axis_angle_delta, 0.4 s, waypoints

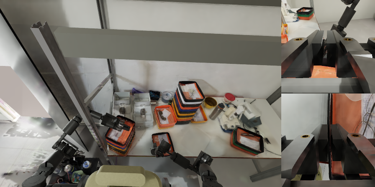R 413 -203 53, 43 0 -90, 20 -98 9, 4. L 450 31 351, -22 -92 -31, -97 23 0, 4. Camera -56 -48 1344, 66 -1 -75, 3 -100 3

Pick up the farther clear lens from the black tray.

right position: 0.6 -0.3 2.9; rotation: -0.08 0.17 0.98 2.2; gripper: 2.0
left position: 0.0 0.0 0.0; gripper: 0.6
